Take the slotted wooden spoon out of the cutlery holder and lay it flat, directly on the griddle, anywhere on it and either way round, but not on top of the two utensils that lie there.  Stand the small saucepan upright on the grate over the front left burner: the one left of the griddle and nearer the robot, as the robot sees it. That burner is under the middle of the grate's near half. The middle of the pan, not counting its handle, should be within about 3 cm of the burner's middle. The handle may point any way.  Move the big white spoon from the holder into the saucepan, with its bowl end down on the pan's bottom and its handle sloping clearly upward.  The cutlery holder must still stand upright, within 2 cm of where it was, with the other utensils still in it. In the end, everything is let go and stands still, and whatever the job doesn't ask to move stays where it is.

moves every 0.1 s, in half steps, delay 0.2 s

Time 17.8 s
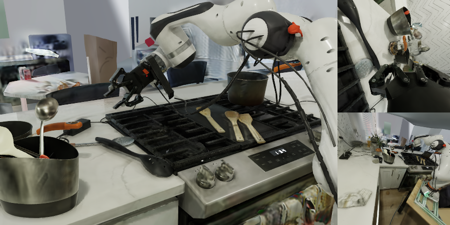C519 R451569491431545443453413487044e569512436

R392520408486496522500
R416514428488496517500
R452506456493498510500
R477498479
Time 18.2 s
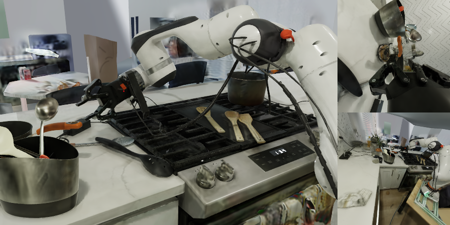C519 R432572476428530437466406494044e563517437

R489494491
R494492493
R494494493
R495496491
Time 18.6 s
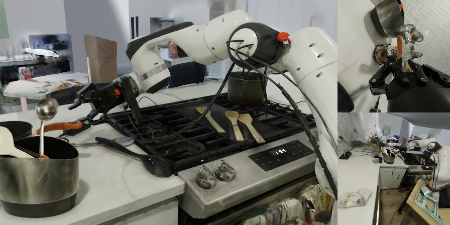C519 R429573473427526436470405495044e561519437

R495498491
R497498492
R501500494
R502502496
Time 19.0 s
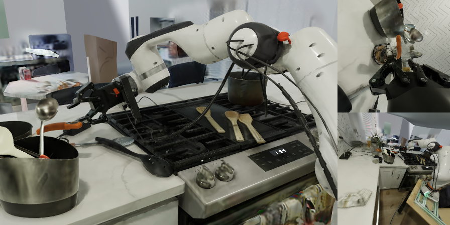C519 R428573472427526437470405495044e561519437

R503502497
R505504498
R505504498
R503504497
R503502497
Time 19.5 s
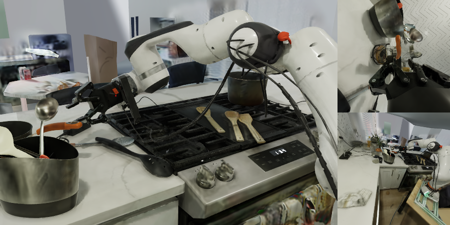C519 R428572472427526437471405495044e561519437

hold
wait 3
R484506486
R468512473
R441524450
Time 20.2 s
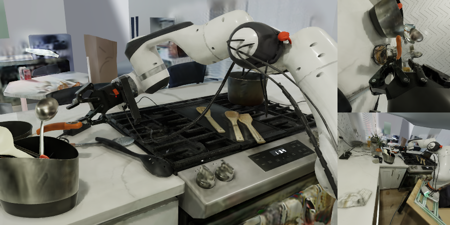C519 R428573472427526436470405496044e561519437

R420534434
R417536435
R426534445
R441526465
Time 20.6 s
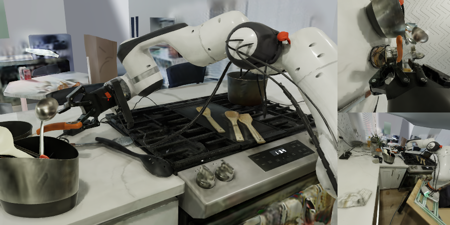C519 R421575465427527437469405495044e558520435

R452518481
R464508497
R472502505
R478500510498502504460
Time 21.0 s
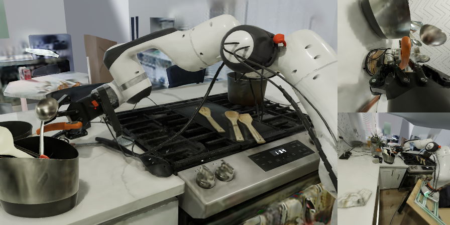C519 R414579457428528436468405494044e554521433

R478500510498502504460
R479500508497502503460
R482500507497500503467
R488504503499500502475
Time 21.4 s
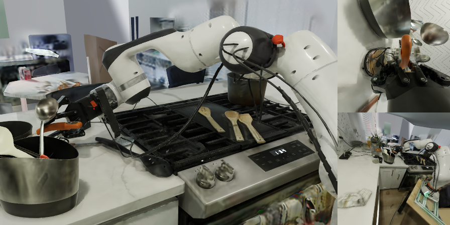C519 R413579457428528437468405494033e554522433

R495508502500500500478
R499508502501500498478
R502508501501500498479
R504508500
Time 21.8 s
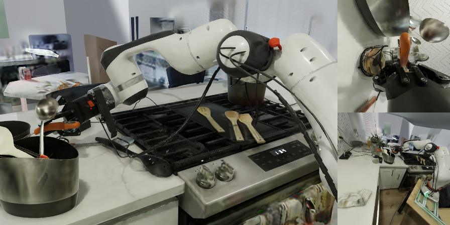C519 R411578458427526437470405496022e552524434

R506508501
R506508501
R506508501
R506508501
R507508499
R507508499
R507508499
R507508499
R507508499
R507508499
R507508499
R507508499
R507508499
R507508499
R507508499
R507508499
R504492511
R502478521
R503444537
R503412547
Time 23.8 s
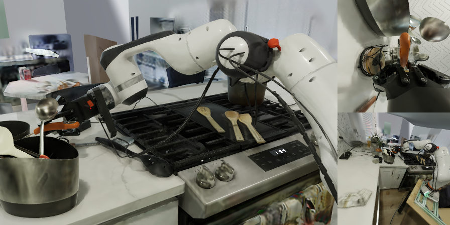C519 R410578458427526437470405496022e552524434

R502370549
R498334543
R516324542500496509490
R536330542500494509490
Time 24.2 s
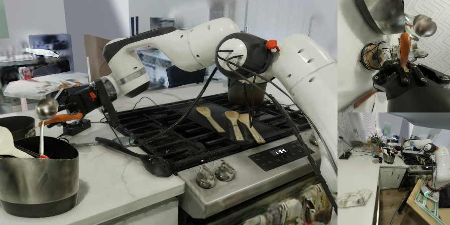C519 R412573465427530438465406496022e552525434

R551364538500494509490
R557394534500496509490
R542420519500496509490
R527434503499496508490
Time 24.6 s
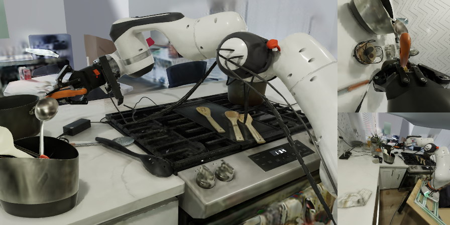C519 R415557472428530438465406495022e553524435

R513440490499496508490
R507440484500496509490
R507440485500496509490
R507440485500496509490
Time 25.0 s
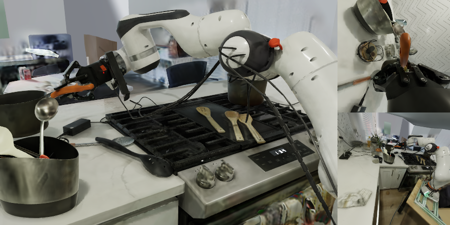C519 R419556475428529438465406496022e555523436

R506444487500496509490
R506456492499498506490
R505474498
R504494502
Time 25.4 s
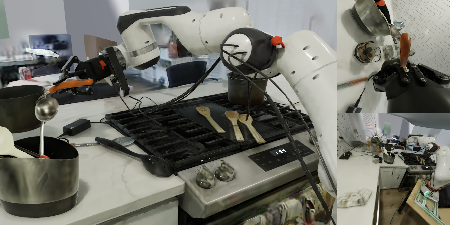C519 R419550473428528437467406495022e556522435

R501506503
R500510500
R498508499
R496502498
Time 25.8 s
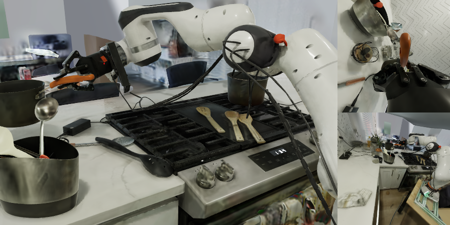C519 R420548473428527437469405495022e557520435

hold
R497498503
R497498503
R497498503
R497498503
R498500504
R498500504
R498500504
hold
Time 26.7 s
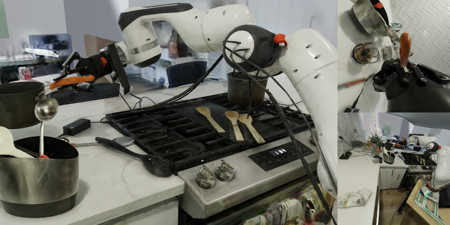C519 R420548473428527436468405496022e557520436

R515500511
R531500518
R569500533
R600500540
R640500541
R665500539502500501490
R682502520503502499490
